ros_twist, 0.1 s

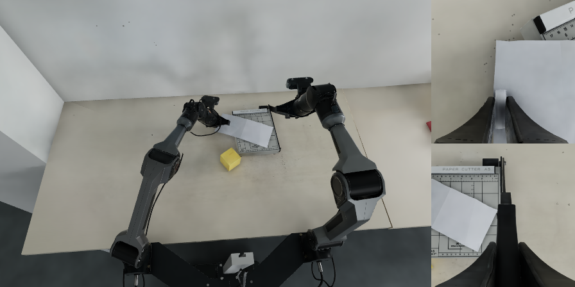R 420 -267 248, 41 2 -91, 1 -100 -1, 17. L 526 -6 41, 27 -41 -87, -43 -86 27, 8. Camera -101 47 988, 48 -3 -87, -7 -100 0

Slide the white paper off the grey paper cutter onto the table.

right_twist: {linear: {x: 0.000, y: 0.000, z: 0.000}, angular: {x: 0.00, y: 0.00, z: 0.00}}
right_gripper: {position: 0.012}
left_twist: {linear: {x: 0.005, y: 0.190, z: 0.038}, angular: {x: 0.31, y: -0.15, z: -0.04}}
left_gripper: {position: 0.000}
